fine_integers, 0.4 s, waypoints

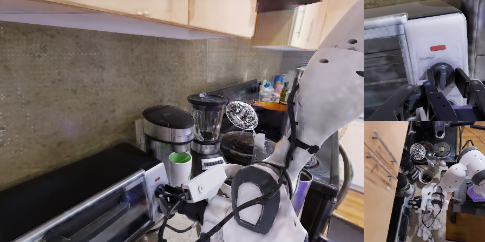R 599 214 140, 98 4 -20, 2 -99 -14, 31. Camera 281 488 524, 63 -69 -36, -74 -68 1
59903,21368,14034,-23435,1155,-19074,3067

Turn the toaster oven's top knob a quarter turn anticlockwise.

60189,21612,13853,-23440,1165,-19055,2979
